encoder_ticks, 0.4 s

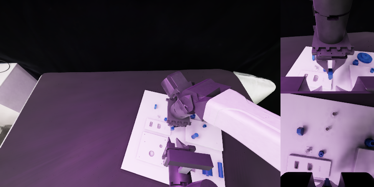R joints 25 113 91 -57 8 34, 350 -88 76, 24 -4 -97, -17 -99 0, 9. L joints -64 101 46 29 -52 -21, 290 -73 92, 95 -17 -27, -18 -98 1, 27. Camera 208 49 547, 54 -3 -84, -5 -100 0
2333,3333,3083,1405,2140,2431,9,1315,3194,2576,2378,1461,1812,27

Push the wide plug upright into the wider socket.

2333,3333,3084,1405,2140,2431,0,1311,3226,2590,2387,1450,1808,27
